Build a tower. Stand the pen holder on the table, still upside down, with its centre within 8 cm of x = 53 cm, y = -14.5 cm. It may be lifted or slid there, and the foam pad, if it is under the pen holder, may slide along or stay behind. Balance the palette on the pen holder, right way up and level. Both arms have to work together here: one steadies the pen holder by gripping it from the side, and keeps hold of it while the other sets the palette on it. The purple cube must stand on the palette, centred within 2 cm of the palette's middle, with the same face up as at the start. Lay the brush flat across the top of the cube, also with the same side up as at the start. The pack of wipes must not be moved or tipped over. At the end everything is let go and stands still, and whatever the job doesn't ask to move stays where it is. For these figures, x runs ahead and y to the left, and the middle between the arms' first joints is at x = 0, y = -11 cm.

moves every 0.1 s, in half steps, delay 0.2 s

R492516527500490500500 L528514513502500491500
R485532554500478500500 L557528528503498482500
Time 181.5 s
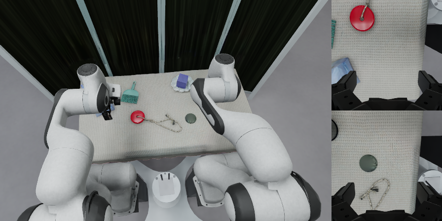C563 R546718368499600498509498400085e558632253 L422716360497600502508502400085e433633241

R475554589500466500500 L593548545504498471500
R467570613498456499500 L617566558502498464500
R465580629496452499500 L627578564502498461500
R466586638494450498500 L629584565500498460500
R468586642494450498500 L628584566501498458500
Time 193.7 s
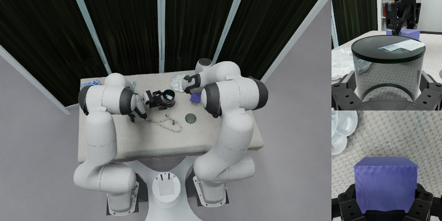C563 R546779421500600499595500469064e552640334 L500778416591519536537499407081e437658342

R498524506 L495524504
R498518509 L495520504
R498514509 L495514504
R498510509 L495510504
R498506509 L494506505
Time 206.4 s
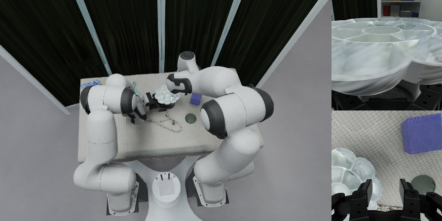C563 R519755413500600503589501454039e547630315 L500783416591519536537499407081e437661345

R596574535496480502528
R587572538499482502518
R568556536499484502509
R552544531499486502500
R528524523500488503500
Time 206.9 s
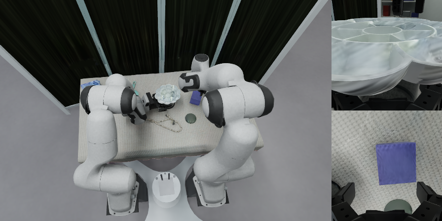C563 R541767418501600500593499463085e551634324 L500783416591519536537499407081e437661345

R511508516500492503500
R500498510500494503500
R496492505500494503500
R495492504
R494492501
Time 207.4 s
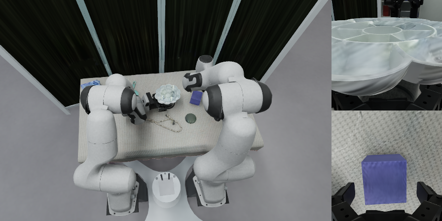C563 R547772421501600500594499466085e552637330 L500783416591519536537499407081e437661345

R496494499
R497496498
R497496498
R498496496
R498496496
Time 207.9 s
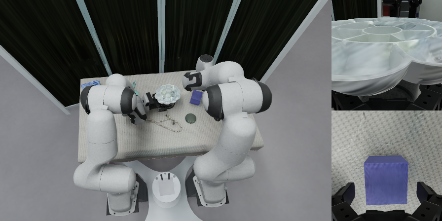C563 R546772421500600501595500468085e552637330 L500783416591519536537499407081e437661345

R498496496
R498496496
R500496497
R501496496
R501496496
R501498496
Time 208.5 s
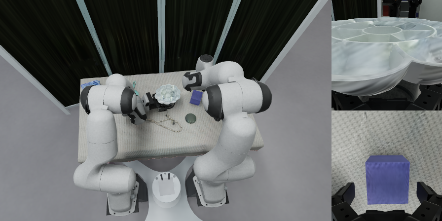C563 R546772421499600501595501469085e552637330 L500783416591519536537499407081e437661345

hold
hold
hold
hold
R500518500 L500500500500500500514
R500534500 L498500499
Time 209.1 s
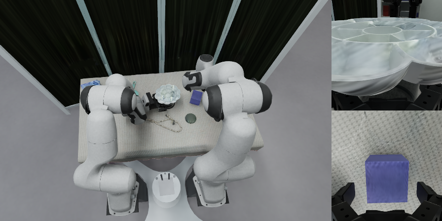C563 R546771421499600500595501468085e552637329 L500783416591519536537499407081e437661345

R500548500
R499560502
R499562504 L497494498
R498562509 L491492496
R500554510 L483490492
